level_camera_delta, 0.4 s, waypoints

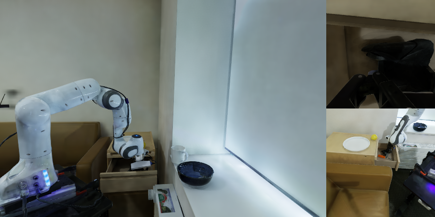R -171 669 1146, 3 98 19, -98 7 -20, 56. Camera 709, 0 13 99, 100 -1 0

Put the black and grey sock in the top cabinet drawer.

R499498499499500500461
